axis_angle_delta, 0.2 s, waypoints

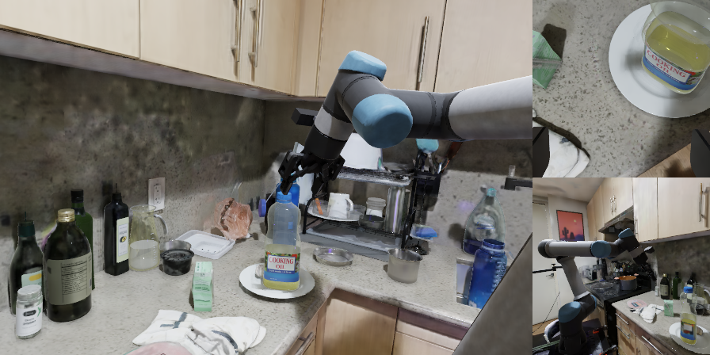R 447 -168 331, 47 -16 -87, -40 -91 -5, 76. Camera 83 460 475, 58 -80 -17, -80 -60 6

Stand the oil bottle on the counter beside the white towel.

position: 4.8 -7.6 0.6; rotation: -0.46 -0.76 0.46 15.0; gripper: 7.5
